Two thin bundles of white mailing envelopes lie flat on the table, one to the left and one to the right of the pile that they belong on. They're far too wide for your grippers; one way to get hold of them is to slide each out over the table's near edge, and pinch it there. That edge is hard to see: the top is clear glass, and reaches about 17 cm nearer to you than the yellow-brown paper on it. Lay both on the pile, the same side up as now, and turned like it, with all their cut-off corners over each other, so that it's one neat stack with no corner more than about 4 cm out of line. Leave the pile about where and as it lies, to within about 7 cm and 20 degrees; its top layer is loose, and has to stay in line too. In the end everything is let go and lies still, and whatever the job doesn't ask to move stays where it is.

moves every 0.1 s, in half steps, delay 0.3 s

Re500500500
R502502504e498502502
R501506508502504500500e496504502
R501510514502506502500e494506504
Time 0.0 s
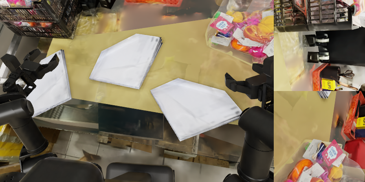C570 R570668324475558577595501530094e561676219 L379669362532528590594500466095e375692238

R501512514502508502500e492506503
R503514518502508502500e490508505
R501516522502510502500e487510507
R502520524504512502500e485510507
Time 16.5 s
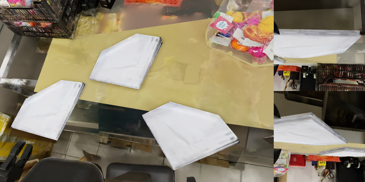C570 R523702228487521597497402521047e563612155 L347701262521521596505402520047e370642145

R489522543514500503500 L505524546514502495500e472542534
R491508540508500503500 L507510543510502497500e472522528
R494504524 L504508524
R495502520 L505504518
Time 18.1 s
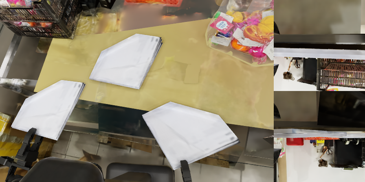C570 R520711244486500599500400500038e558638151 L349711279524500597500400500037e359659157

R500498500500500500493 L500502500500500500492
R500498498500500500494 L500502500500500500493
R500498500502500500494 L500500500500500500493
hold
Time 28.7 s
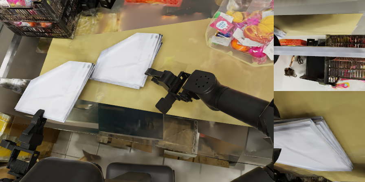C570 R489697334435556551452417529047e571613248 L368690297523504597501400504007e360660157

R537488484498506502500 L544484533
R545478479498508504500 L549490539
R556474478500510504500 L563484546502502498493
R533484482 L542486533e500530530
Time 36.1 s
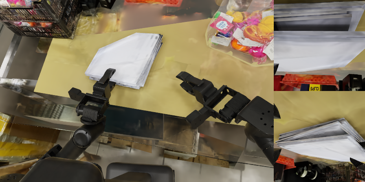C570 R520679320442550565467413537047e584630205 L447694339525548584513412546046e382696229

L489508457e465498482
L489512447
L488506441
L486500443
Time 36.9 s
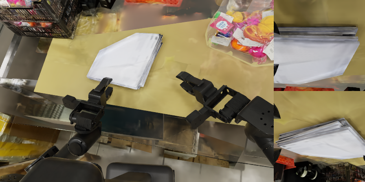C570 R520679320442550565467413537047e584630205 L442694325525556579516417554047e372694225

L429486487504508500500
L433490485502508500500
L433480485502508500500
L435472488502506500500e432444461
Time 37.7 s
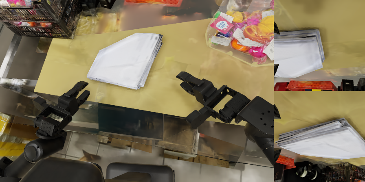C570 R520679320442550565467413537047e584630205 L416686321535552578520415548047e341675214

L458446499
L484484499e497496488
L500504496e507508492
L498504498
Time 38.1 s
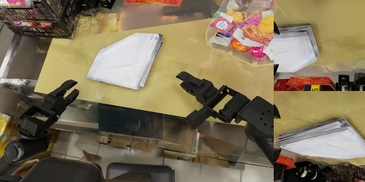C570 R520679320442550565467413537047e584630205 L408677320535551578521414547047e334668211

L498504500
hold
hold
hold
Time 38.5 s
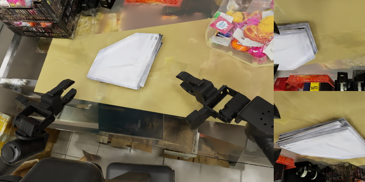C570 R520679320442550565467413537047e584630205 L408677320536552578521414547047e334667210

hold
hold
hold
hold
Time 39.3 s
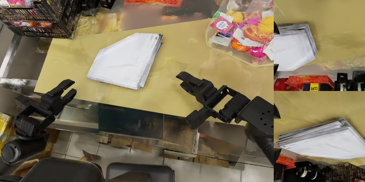C570 R520679320442550565467413537047e584630205 L408677320536552578521415547047e334667209

hold
hold
hold
hold
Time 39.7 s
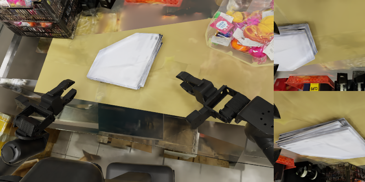C570 R520679320442550565467413537047e584630205 L408677320536552578521415547047e334667209

done
